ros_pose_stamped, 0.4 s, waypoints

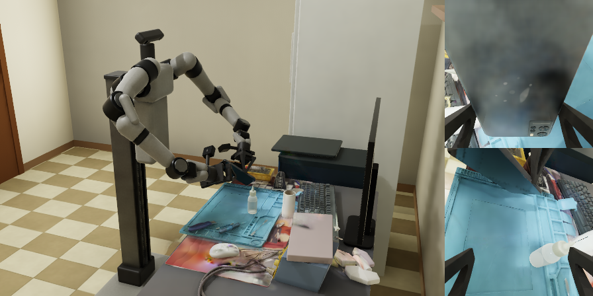R 384 -185 146, 29 82 -49, 91 -7 41, 89. L 402 -31 108, 14 -74 -65, -63 44 -64, 77. Camera 900 -1663 843, -31 89 -34, 94 33 0
right_pose: {position: {x: 0.3841, y: -0.1845, z: 0.1461}, orientation: {x: -0.562, y: -0.655, z: -0.471, w: 0.184}}
right_gripper: {position: 0.0887}
left_pose: {position: {x: 0.4017, y: -0.0307, z: 0.1081}, orientation: {x: 0.335, y: -0.845, z: 0.408, w: 0.080}}
left_gripper: {position: 0.0774}

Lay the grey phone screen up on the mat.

right_pose: {position: {x: 0.3794, y: -0.1655, z: 0.1565}, orientation: {x: -0.487, y: -0.679, z: -0.513, w: 0.197}}
right_gripper: {position: 0.0900}
left_pose: {position: {x: 0.3989, y: -0.0351, z: 0.1187}, orientation: {x: 0.360, y: -0.788, z: 0.484, w: 0.124}}
left_gripper: {position: 0.0362}
